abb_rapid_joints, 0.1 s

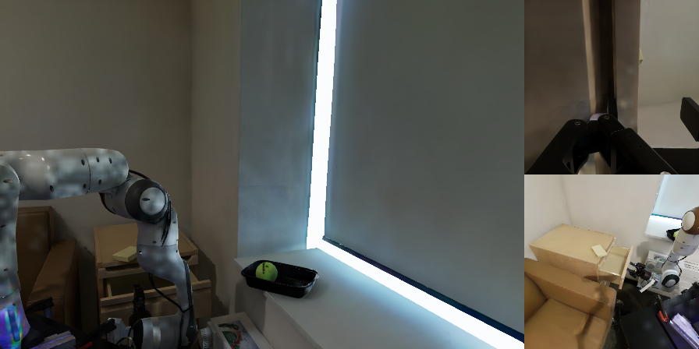R joints -16 88 -4 -99 109 67 -96, 494 104 -59, 58 76 29, -15 -25 96, 62. Camera -371 -820 530, 88 45 -13, 46 -89 2
MoveAbsJ [-16.1,88.3,-3.7,-99.3,109.2,66.9,-95.9], vmax, fine, tool0;
g_MoveTo 62.5;

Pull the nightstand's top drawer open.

MoveAbsJ [-16.5,91.8,-4.2,-95.7,108.6,64.5,-97.2], vmax, fine, tool0;
g_MoveTo 89.0;
